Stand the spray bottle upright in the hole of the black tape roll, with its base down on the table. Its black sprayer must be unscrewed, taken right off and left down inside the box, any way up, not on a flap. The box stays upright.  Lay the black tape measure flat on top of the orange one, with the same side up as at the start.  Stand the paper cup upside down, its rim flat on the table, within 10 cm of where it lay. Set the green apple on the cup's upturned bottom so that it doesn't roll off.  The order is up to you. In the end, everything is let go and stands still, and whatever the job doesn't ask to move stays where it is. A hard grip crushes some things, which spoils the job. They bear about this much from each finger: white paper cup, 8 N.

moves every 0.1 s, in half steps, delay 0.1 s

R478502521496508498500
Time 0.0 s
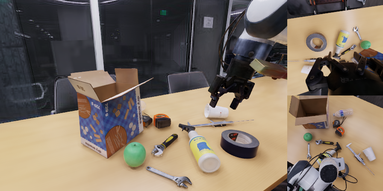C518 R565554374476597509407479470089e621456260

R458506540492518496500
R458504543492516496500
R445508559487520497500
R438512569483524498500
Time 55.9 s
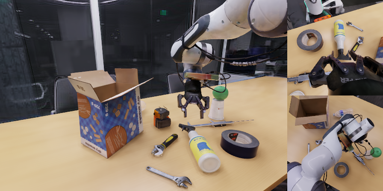C518 R553578405492580441400492502070e580480337

R506516492492498481500
R508516494493498482500
R508516494493498482500
R508514494493498482500
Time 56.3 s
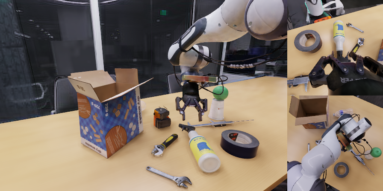C518 R551580403494579439400492500070e578481337

R508514494493498482500
R508514494493498482500
R512512498495498481500
R516510500495500481500
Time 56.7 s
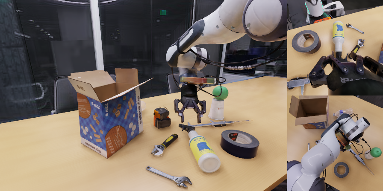C518 R550581401495578437400492499070e578482337

R518506503496500483500
R518504506496500483500
R519504508497500484500
R519504508497502484500
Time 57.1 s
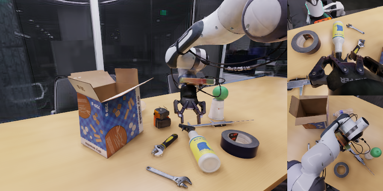C518 R550582401496577436400494498070e577483337

R515504509499502486500
R509504508500500490500
R506502508
R504500505
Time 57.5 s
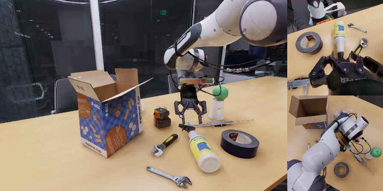C518 R551583401501577436400500499070e576484338

hold
hold
hold
R497498497
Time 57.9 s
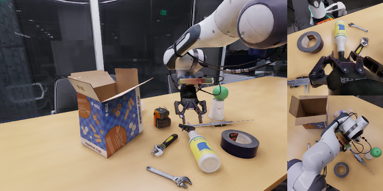C518 R552583402502577436400501499070e576485339

R497498497
hold
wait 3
R500504487510500502500
R499510477521500501500
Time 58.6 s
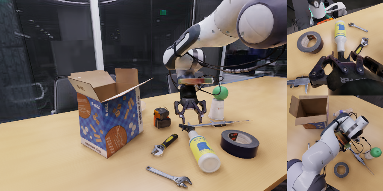C518 R552583402502577436400501498070e576484338

R498522463527498501500
R498528447528498503500
R500538440523498502500
R505546437515500503500
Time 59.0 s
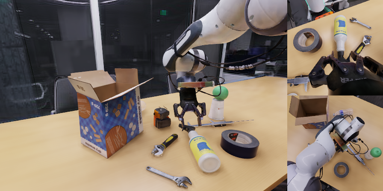C518 R551586400503584445400501497070e575479333

R508548444510502502500
R510548453507502502500
R508538465
R504526473
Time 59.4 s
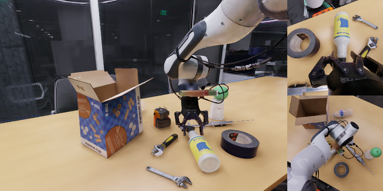C518 R551593393503586448400501497070e576474328

R499514483
R498506488
R496500493504500505460
R496500493504500505460
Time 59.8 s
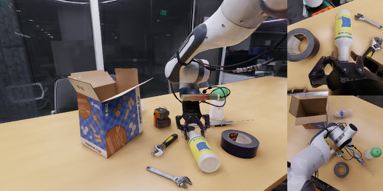C518 R552596391503586448400502497069e576474327

R495500494504500505460
R496500493504500505460
R496500493503500503460
R496500493503500503462
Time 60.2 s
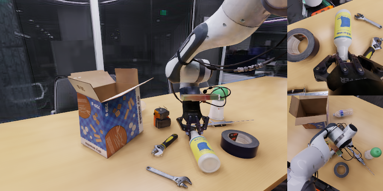C518 R552596391502586449400501497038e576473327

R496500495501500502463
R499500498500500500463
hold
hold
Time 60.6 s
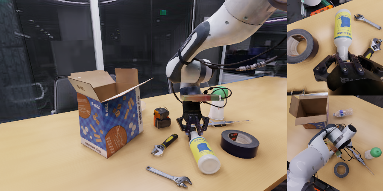C518 R551596390502587450400500497038e577472325

R501500504
hold
R505478503504502499490
R511454504509506498490
R531424503523512494490
R550402498535518489490
R565390488544522487490
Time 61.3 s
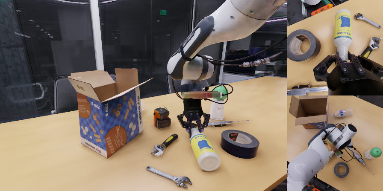C518 R554591393503590456400503499038e581469322

R571386476547524487490
R573390469547526487490
R573398466547526487490
R571406467545526486490
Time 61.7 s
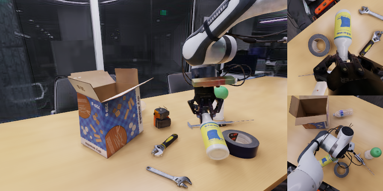C518 R565575394509597478401511511038e596457306

R571412470545526486490
R566420474545526486490
R565426478545526486490
R563434479547526487490
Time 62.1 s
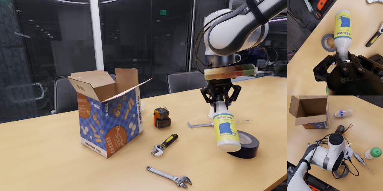C518 R576561392518598500405517526038e614453290

R564440483548526486490
R560448484549524488490
R555454485551524489490
R550458485549522491490
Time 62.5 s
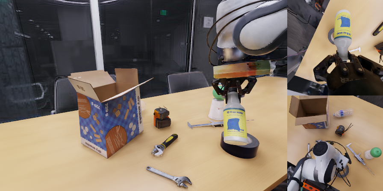C518 R585552390527594522410516541038e625454276

R545462486549520491490
R541466490551520489490
R536470491552518488490
R532478492550518485490
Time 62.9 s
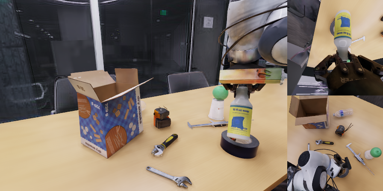C518 R592545389537583543416510553038e629457264

R528486493548520483490
R523496497546520480490
R520504499543522477490
R518510503536522478490
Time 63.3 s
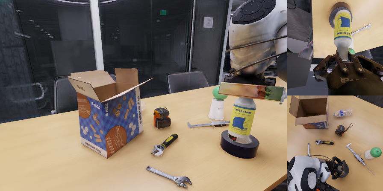C518 R595544387548565559421503562038e626458257

R514512507529520479490
R509510511519514485490
R506504513508510491490
R507500515503508495490
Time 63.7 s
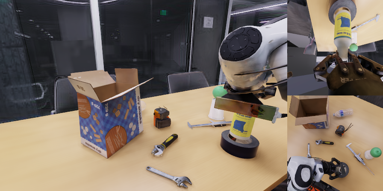C518 R596546386557552563426500567038e621457258

R507494515502506496490
R506490516502506496490
R504490515502506496490
R501492514
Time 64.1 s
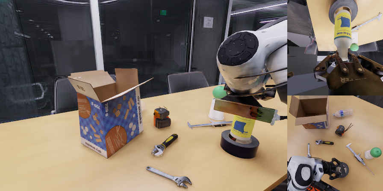C518 R597546386559550563427500568038e620456259

R497496513
R498500510
R498500504
hold
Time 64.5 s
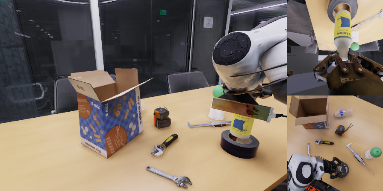C518 R597545388561550562428501570038e618455261

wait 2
R502498496
R502498496
R502498496
R502498496
R502498496
R502498496
R502500496
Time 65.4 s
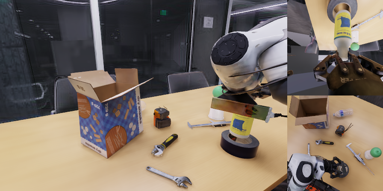C518 R596545388561550562428501570038e618455262

R502502496
R502504496
R502504496
R500502497
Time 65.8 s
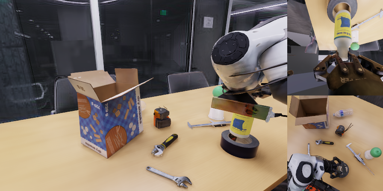C518 R597545388561549562428501570038e618455262

R502502499
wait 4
R500502500497500500490
R500506500496500498490
R500512500495500497490
R500518500495500497490
R498518501495500497490
R498522501
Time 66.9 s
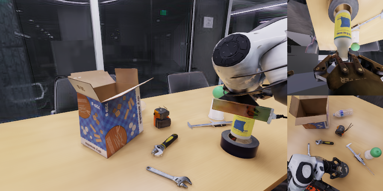C518 R597546387561550562428502570038e618455261

R497524503
R495524504
R497524505
R495526507
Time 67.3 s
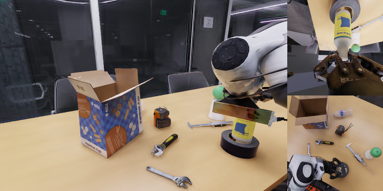C518 R597548387562550561428504570038e617455263

R495524507
R494526508
R495530507
R496532508
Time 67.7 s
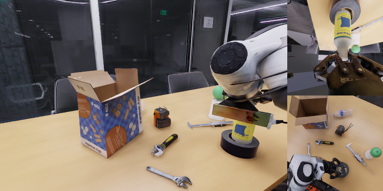C518 R597550387562549561428504570038e616454264

R498536507
R498538504
R497534505
R497532505
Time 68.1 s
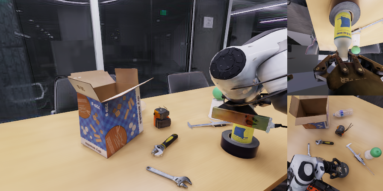C518 R597553387562550561429504570038e615454266

R495532507
R495530507
R495530507
R495530507
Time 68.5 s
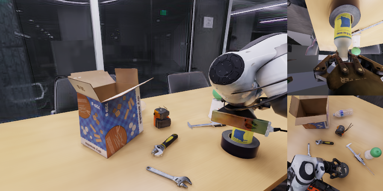C518 R597555387562550561429504570038e614453268

R495530507
R495530507
R495532507
R495530507
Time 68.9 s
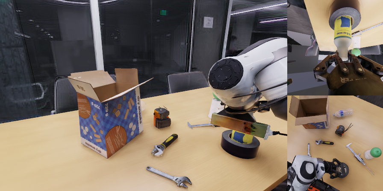C518 R597558387562549561429504570038e613453270

R495530507
R495530507
R495530507
R494530505
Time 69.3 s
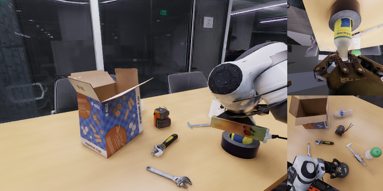C518 R598560387562549561429504570038e612453272

R494532505
R493536504
R494536502
R493536501
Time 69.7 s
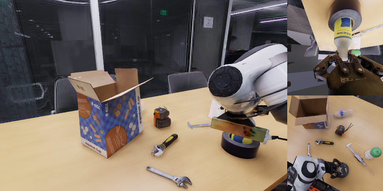C518 R598561387562548561428504570038e611453273

R500500500500500500490
hold
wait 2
R500500500500500500527
R500500500500500500527
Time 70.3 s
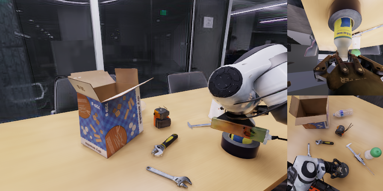C518 R598561388562548562428504569038e611453273

R500500500500500500527
R500500500500500500518
R500502500500500500509
hold
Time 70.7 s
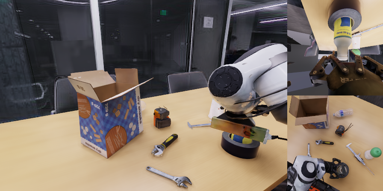C518 R598560388562548562428504569064e611453272

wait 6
R482488481
R465474464
R443450438495510507500
R428430416490518510500
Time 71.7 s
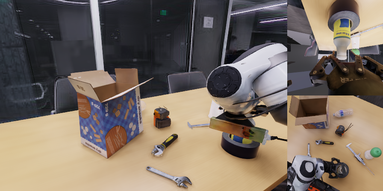C518 R595560386563548562428504570064e611453271

R434416423488528520500
R442412436489534527500
R466422458488538533500
R478432474488540536500
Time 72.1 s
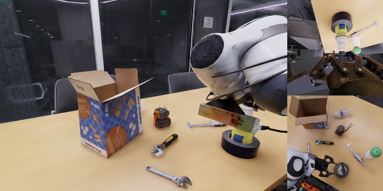C518 R587549375565556551439499579064e615454264

R491442486491540539500
R499450496492542540500
R507454502493542542500
R509458505496542542500
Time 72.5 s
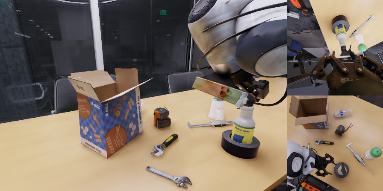C518 R586540373563568538457491590064e618455261

R510462510496542542500
R509466511496542545500
R509472514494542546500
R508476516494542546500
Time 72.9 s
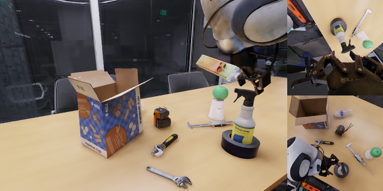C518 R589535375554580526478484596064e619456260

R508482519491542546500
R506484523490542545500
R503488526488542546500
R503490529487544544500
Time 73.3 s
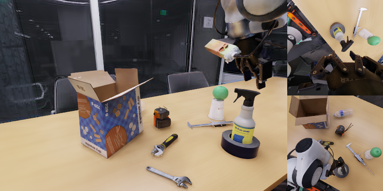C518 R592532377540591514500484599064e619456261

R501494533486544543500
R501494533487544541500
R500498531489546543500
R499500530490546542500
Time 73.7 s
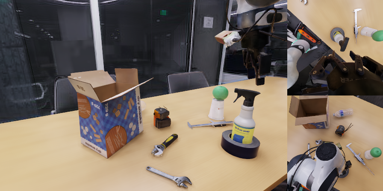C518 R595531380522597504523491597064e619455264

R496506527495542538500
R493510526500538534500
R487526521500528526500
R484536516501518517500
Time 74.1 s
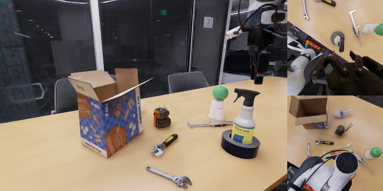C518 R597532383506600500543498590064e619454266

R484544508500510513500
R483536504499506508500
R485532504499506508500
R487526506499506508500
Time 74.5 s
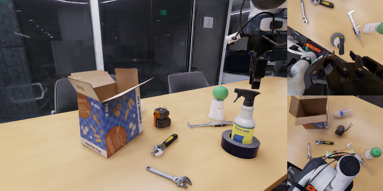C518 R596537384504600500546499589064e619454267

R487524506499506508500
R487524506499504508500
R487526506499504508500
R488526505499504508500
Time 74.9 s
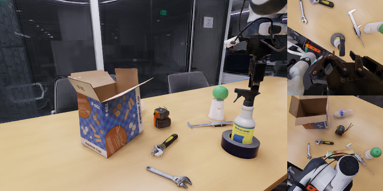C518 R596540384504600500546499589064e619454268

R489524506499504508500
R489516506499506508500
R489510506499504508500
R489506506499504508500
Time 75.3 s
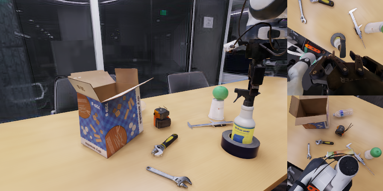C518 R596542383504600499546499589064e619454268

R488506507500504510500
R488506507500504510500
R491506505501504507500
R493504504
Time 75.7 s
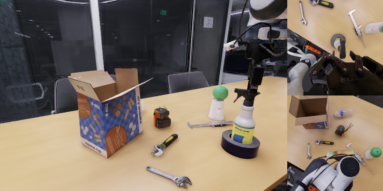C518 R595543384501600500548500588064e619454268

R493502501
R494500499
R496498498
hold
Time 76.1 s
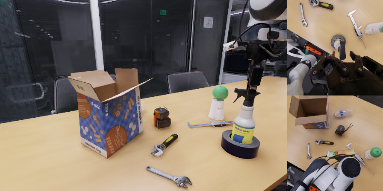C518 R595543384500600500548500588064e619454269

hold
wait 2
R500498500500496500500
R500496500500492500500
R503496500500488500500
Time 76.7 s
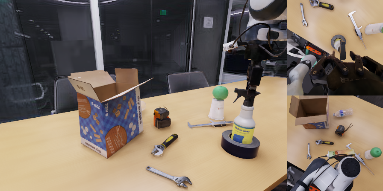C518 R594543384499600500548501588064e619454269

R504496502500484500500
R506496501500486500460
R506494501502490499460
R506494501500492497460
